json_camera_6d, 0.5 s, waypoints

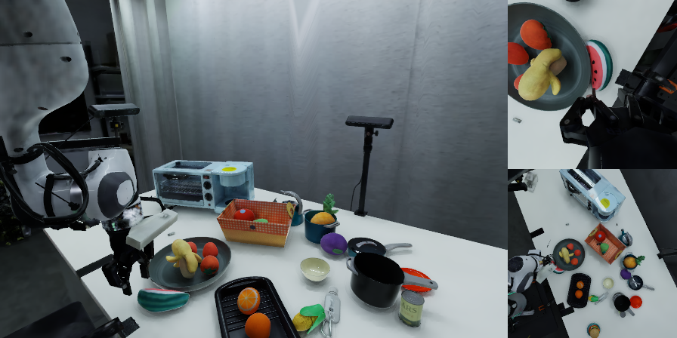R -296 288 631, 6 96 27, -31 27 -91, 57. Camera 499, -5 -96 -27
{"arm": {"position": [-0.296, 0.288, 0.631], "rotation": [0.950, 0.030, -0.312, -0.308, 0.270, -0.912], "gripper": 0.057}}

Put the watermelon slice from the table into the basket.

{"arm": {"position": [-0.294, 0.314, 0.642], "rotation": [0.954, 0.039, -0.298, -0.297, 0.270, -0.916], "gripper": 0.057}}
